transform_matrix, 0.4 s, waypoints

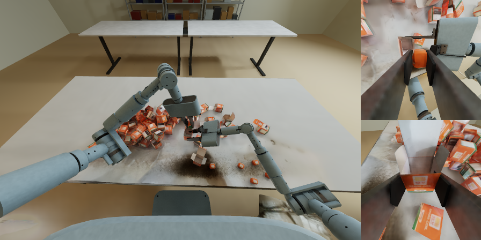R 515 -57 100, 19 82 -55, 97 -23 -1, 47. L 513 -47 221, -8 -34 -94, -21 -91 35, 23. Base. Camera 170 2 717, 60 0 -80, 0 -100 -1
right matrix: 0.134 0.973 0.190 0.515 0.529 -0.232 0.816 -0.057 0.838 -0.008 -0.546 0.100; gripper: 0.047
left matrix: 0.974 -0.214 -0.079 0.513 -0.228 -0.914 -0.337 -0.047 0.000 0.346 -0.938 0.221; gripper: 0.023
base: 0.000 0.000 0.000

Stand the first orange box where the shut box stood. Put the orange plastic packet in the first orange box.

right gripper: 0.044
left matrix: 0.974 -0.212 -0.077 0.517 -0.225 -0.914 -0.339 -0.051 0.001 0.347 -0.938 0.197; gripper: 0.021
